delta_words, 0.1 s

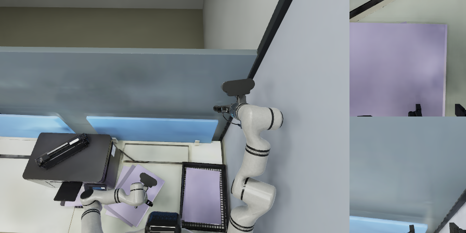R 201 693 438, -6 79 61, 99 -2 12, 62. L -178 1228 139, -2 100 1, 87 2 -49, 60. Camera 1294, -1 87 49, 100 1 0

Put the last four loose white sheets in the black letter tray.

L right 3 down 14 near 4 ccw 2 tipright 1 open 1
